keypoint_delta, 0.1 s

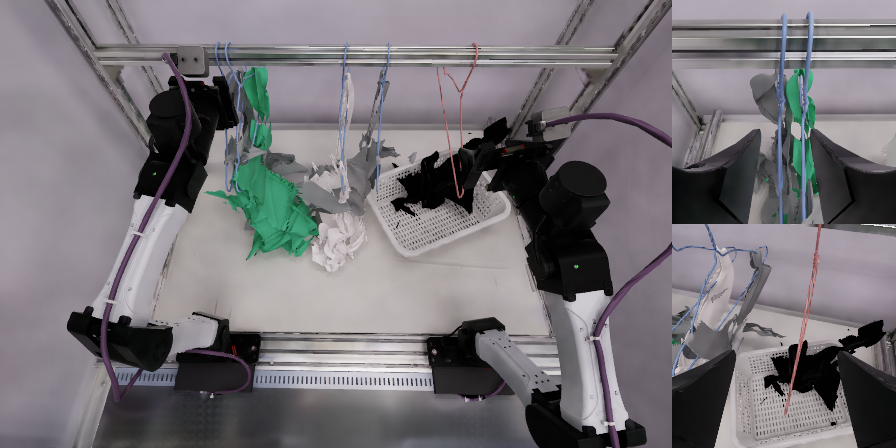R 262 499 440, -22 1 98, 98 1 22, 88. L -239 496 581, 2 1 100, 100 0 -2, 43. Camera 957, -1 87 50, 100 1 0

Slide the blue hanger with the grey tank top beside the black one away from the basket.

R500500500496500499505500501 L498518528480502501505502497
